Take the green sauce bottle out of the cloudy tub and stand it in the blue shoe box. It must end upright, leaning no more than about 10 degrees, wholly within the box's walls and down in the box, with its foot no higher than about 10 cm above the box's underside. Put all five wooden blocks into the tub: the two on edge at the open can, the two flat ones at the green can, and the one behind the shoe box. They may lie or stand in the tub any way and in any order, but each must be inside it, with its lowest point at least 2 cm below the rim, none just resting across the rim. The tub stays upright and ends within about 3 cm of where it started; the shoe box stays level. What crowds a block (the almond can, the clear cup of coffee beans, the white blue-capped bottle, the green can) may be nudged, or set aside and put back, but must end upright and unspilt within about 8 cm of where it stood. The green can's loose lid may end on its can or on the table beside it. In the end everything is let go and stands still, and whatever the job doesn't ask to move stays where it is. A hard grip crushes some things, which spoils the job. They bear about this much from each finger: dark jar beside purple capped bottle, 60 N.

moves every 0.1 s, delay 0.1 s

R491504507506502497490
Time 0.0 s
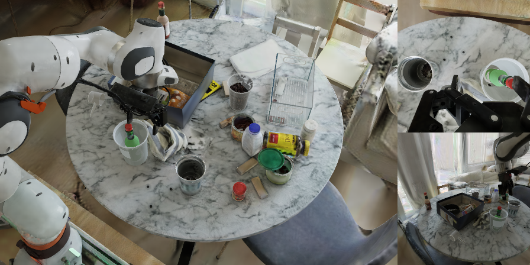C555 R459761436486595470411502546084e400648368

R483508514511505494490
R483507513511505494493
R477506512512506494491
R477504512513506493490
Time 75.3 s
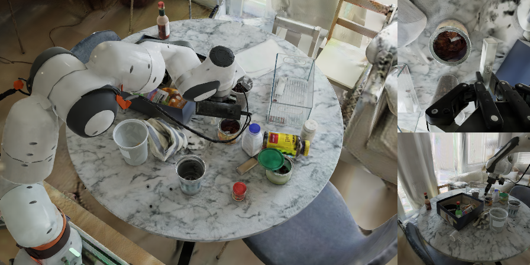C555 R513783476500596527401495515014e434663392

R407468463506510497490
R410468464506510496490
R413467466507510496490
R414467468507510496490
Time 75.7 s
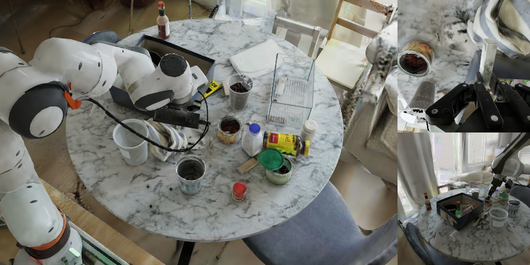C555 R485777467504595531402497522014e411651380

R418467471507509496490
R423467473507509496490
R435472479507508496490
R445478483507507497490
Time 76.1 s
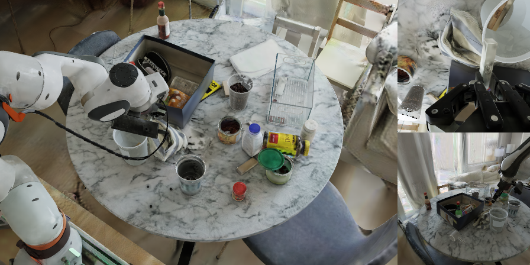C555 R461771458510593535404499528014e389648365

R465491492506506498490
R480503499505504499490
R492503506504503500490
R498501511503502501490
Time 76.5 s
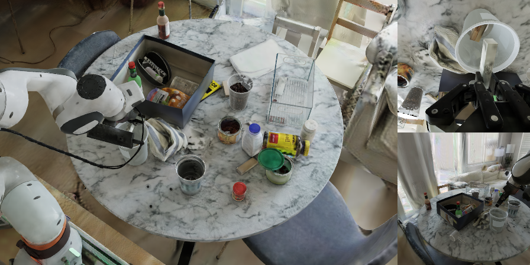C555 R449771451515592537405502533014e376650354

R501496515503501501490
R502494518503501502490
R501493518503501502490
R501493518503501502490
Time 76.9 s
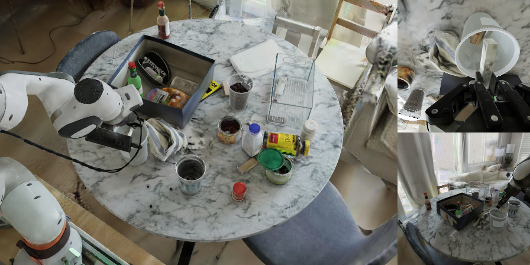C555 R449772450515591537406502534014e377650353

R501494517
R501495514
R501498508
R501500504
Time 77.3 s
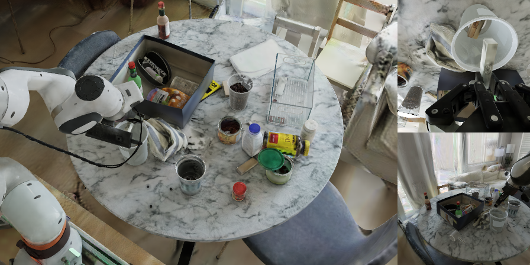C555 R449770454514591539406500534014e378650355

hold
hold
R501499498
R500499498
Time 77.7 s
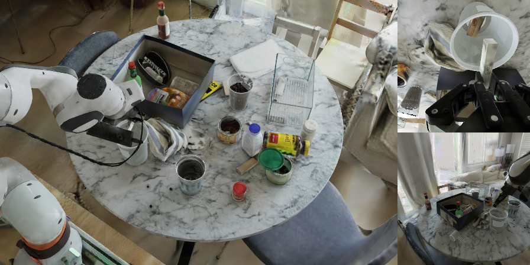C555 R449771455514591539406499534014e379649356

R500499498
R500499498
R499499498
R499499498
R499499498
R500499498
R500499498
R500499498
R499500498
R499500498
hold
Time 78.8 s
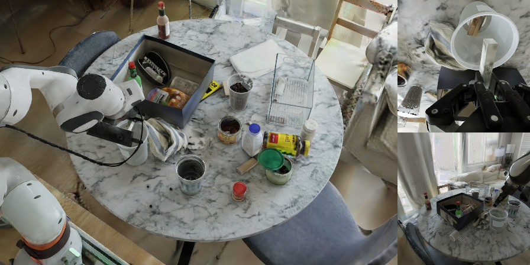C555 R449770455514591540406500534014e379649355

hold
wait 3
R500509500
R499517499
R500528499
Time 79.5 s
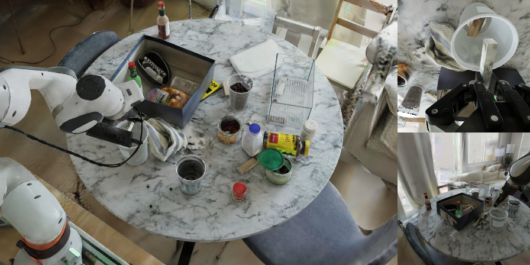C555 R449770454514591540406500534014e380649355

R501537499499500500490
R502542500
R503544500
R504540501
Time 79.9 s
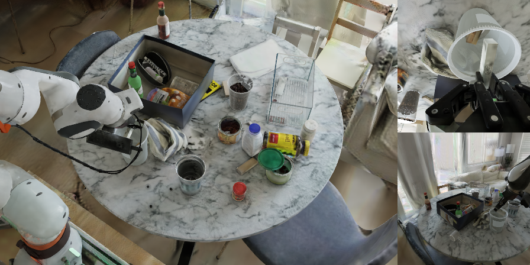C555 R447778453514590541406499533014e387648359

R506535503
R508529505
R510524506497501499490
R511517506497501498490
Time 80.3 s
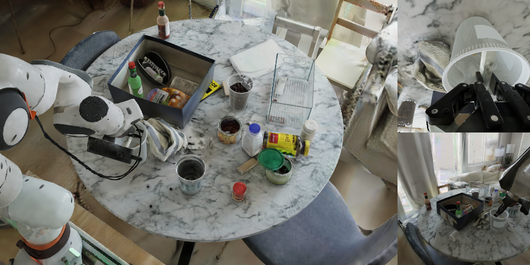C555 R446787452512591541406498533014e398647367

R511511506497501498490
R510506505498501498490
R508504504
R508502503
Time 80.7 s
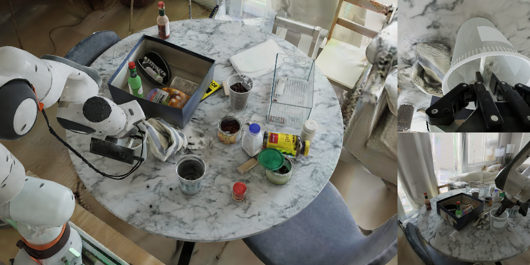C555 R447790452512591539405498532014e400648373

R508502503
R506502502
R504503502
R502502501
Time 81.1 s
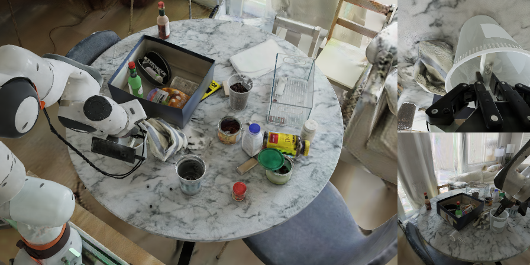C555 R448791453513591539406500533014e400648374

hold
hold
hold
hold
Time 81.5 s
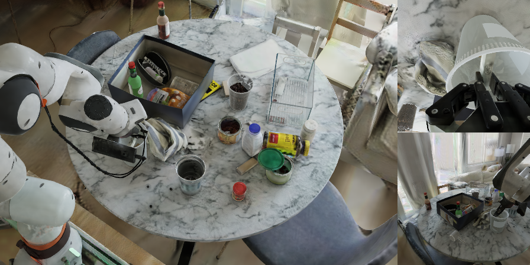C555 R449791453514592538406500533014e401648376

hold
R499499499501501500514
R499499499501501500506
R500499500501500500506
hold
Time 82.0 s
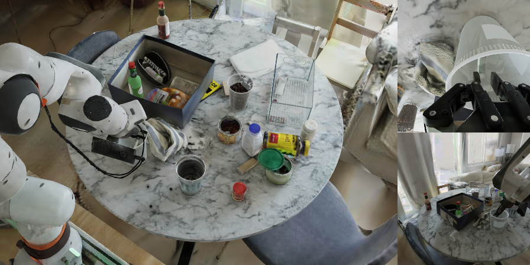C555 R448791453514591538406500534020e401648376

hold
hold
hold
hold
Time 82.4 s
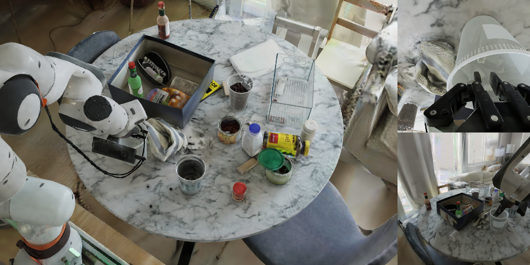C555 R449791453514591538406500534020e401648376

hold
hold
hold
R498486500
R498473499
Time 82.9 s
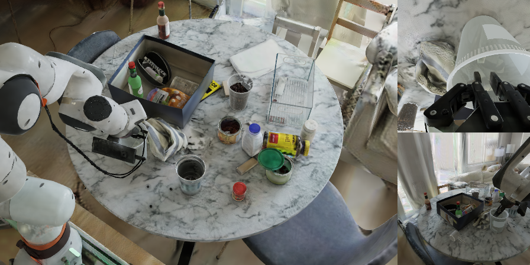C555 R449791453514591538406501533020e400648374

R505457496499502501500e454497442
R508444489499504502500e436500434
R530446478497509503506e441501448
R554453466495514503506e453501468
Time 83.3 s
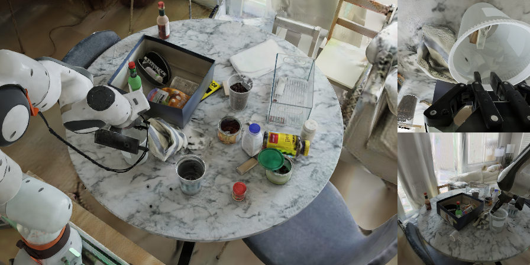C555 R452782457513591540406499533021e396648369

R575471460493518504508
R584488464492519505505
R586501472492519507509
R588509478491519508500
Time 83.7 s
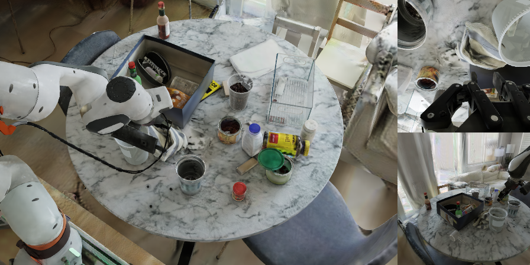C555 R474770447518592535412500548031e389648363

R590514481491519509508
R592516482492519510505
R593516482493519510508
R594516482493519510505
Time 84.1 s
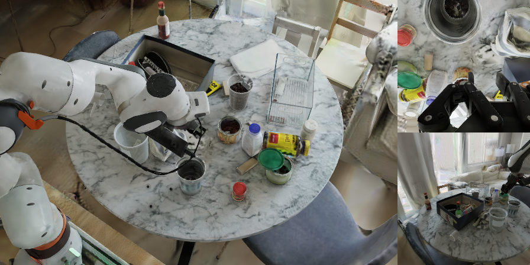C555 R504769439520595525424499565041e404649372

R590522483493519509507
R585528484493518509500
R570543488493515508506
R557555491494513507500
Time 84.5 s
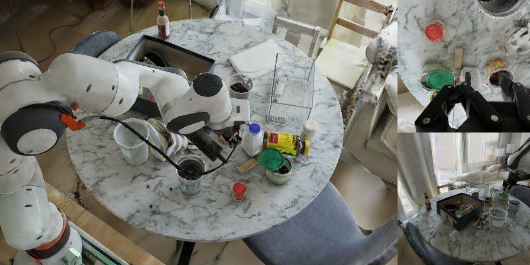C555 R529772433518597518436498577049e423654377

R537565495495509506500
R522569497496506505500
R513566500497504503500
R507561501498503501500
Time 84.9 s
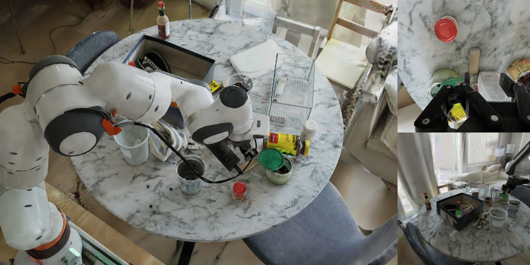C555 R537787431515598514440497580051e436661381

R504553501498502501500
R503546501
R502538501
R502532501
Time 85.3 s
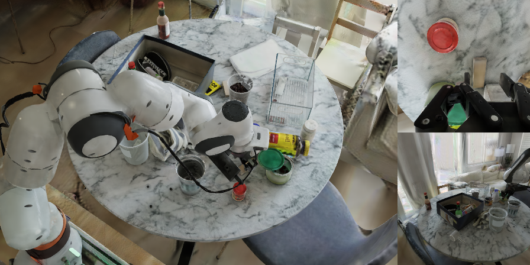C555 R539802431514598513441497581051e445667384

R501523501
R500516501
R500511501
R499508501
